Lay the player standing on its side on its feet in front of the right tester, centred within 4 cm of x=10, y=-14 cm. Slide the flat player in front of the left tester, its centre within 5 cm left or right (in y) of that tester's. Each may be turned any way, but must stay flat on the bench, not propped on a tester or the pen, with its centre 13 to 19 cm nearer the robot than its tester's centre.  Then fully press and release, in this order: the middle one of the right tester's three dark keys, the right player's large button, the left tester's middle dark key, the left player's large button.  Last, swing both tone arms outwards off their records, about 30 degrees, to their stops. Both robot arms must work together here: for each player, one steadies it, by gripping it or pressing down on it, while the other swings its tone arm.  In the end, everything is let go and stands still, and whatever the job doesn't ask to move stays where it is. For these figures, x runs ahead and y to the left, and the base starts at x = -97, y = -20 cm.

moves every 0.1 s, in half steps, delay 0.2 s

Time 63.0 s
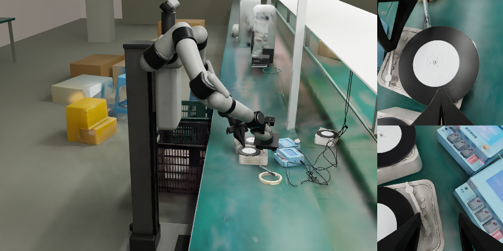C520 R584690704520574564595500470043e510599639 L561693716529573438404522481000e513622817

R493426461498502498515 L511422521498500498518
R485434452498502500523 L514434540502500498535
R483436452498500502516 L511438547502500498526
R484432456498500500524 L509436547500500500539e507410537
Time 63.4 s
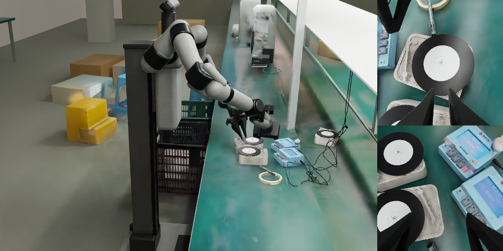C520 R583675699522574564595499469065e506589635 L561681720528573438404520480027e514614822

R484432458498500500517 L508434545500500500526e507400533
R486460474500500500510 L511444537501500496539
R492488487 L509458521499500494526
R492504501 L502472512498500498515
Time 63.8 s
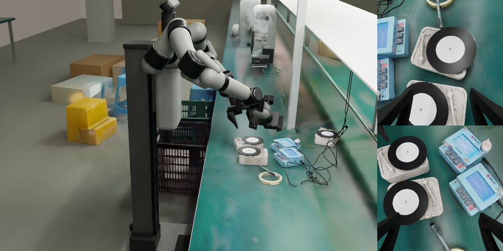C520 R581662691522575563595498469089e501580631 L563671730528574440404521481075e514600827

R493504505 L501474506e506458501
R493504507 L503476506e510456499
R493504505 L511474507
R495502505 L514480512
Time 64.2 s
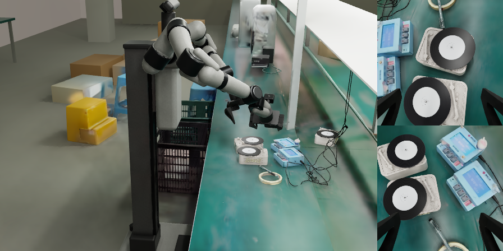C520 R581662690522575562595498469089e500579631 L561667730526574438403518482089e514593829

R497502505 L505482509
L503484504e506470497
L502488498e507476495
L508490497
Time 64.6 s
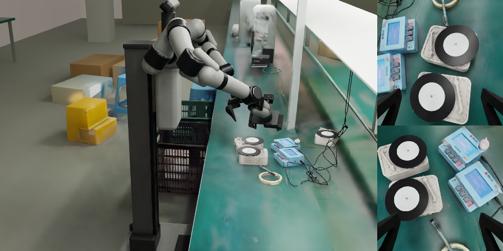C520 R580663691522575563595499469089e500579631 L562665733527574438404519481089e514589829

L509486495
L506490497
L506492497
L503492495
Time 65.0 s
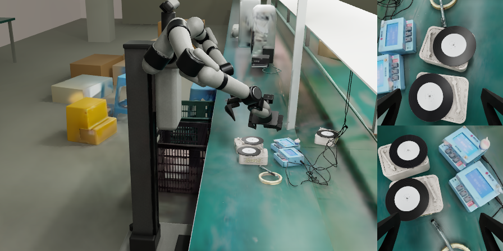C520 R580663691521575563595499469089e500579631 L562665733527574439404520481089e515586829

L502494498
L502496498
hold
hold
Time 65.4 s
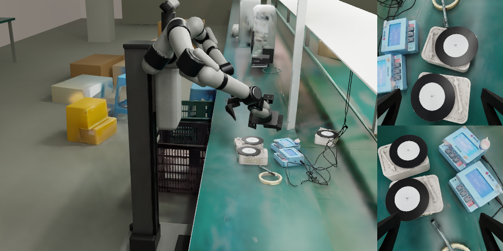C520 R580663691521575563595499469089e500579631 L563665733528574439404520481089e515586829

hold
hold
hold
hold
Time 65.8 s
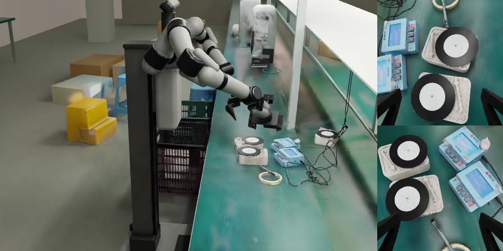C520 R580663691521575563595499469089e500579631 L563665733528574439404520481089e515586829

hold
hold
hold
hold
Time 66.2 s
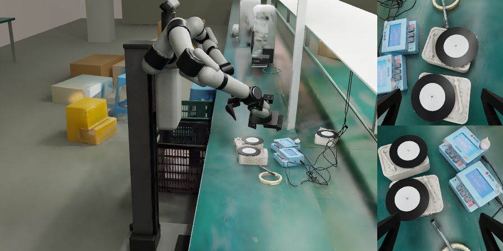C520 R580663691521575563595499469089e500579631 L563665733528574439404520481089e515586829

hold
hold
hold
hold
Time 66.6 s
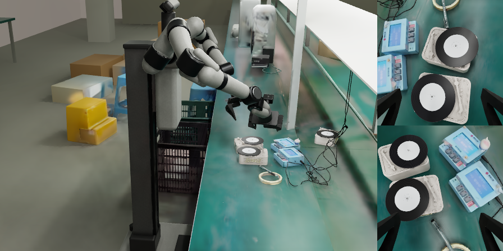C520 R580663691521575563595499469089e500579631 L563665733528574439404520481089e515586829

done
